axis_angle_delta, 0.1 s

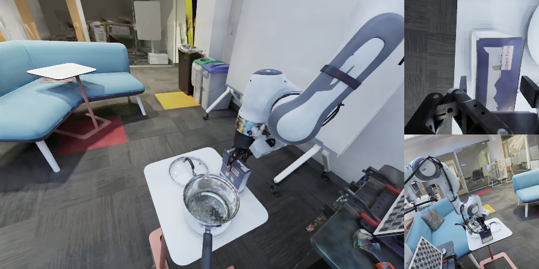R 491 267 105, 1 1 -100, -1 100 1, 67. Camera 222 643 537, 66 -49 -57, -53 -84 11

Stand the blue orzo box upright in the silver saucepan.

position: -0.3 -0.2 0.3; rotation: -0.45 0.89 0.10 0.5; gripper: 6.6
